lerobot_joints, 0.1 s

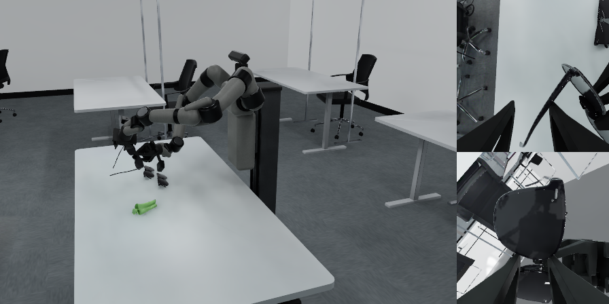R joints -39 40 -82 -100 -82 48 4, 536 -16 193, 88 48 3, -34 58 74, 29. L joints -62 31 -59 -87 20 21 -44, 602 -15 239, 25 -59 -77, -95 -2 -30, 36. Torso joints 619. Base. Camera 681 1758 840, -30 -89 -34, -95 32 0
{"right_j1.pos": -39.1, "right_j2.pos": 40.2, "right_j3.pos": -82.4, "right_j4.pos": -100.2, "right_j5.pos": -82.3, "right_j6.pos": 48.1, "right_j7.pos": 4.0, "right_grip.pos": 32, "left_j1.pos": -62.4, "left_j2.pos": 31.4, "left_j3.pos": -59.2, "left_j4.pos": -86.5, "left_j5.pos": 20.0, "left_j6.pos": 21.2, "left_j7.pos": -44.2, "left_grip.pos": 40, "t1.pos": 618.6, "forward.pos": 0.0, "left.pos": 0.0, "turn_left.pos": 0.0}

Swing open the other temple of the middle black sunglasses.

{"right_j1.pos": -39.1, "right_j2.pos": 40.2, "right_j3.pos": -82.4, "right_j4.pos": -100.2, "right_j5.pos": -82.3, "right_j6.pos": 48.1, "right_j7.pos": 4.0, "right_grip.pos": 27, "left_j1.pos": -62.8, "left_j2.pos": 30.5, "left_j3.pos": -59.2, "left_j4.pos": -84.8, "left_j5.pos": 17.4, "left_j6.pos": 18.3, "left_j7.pos": -46.0, "left_grip.pos": 40, "t1.pos": 618.6, "forward.pos": 0.0, "left.pos": 0.0, "turn_left.pos": 0.0}
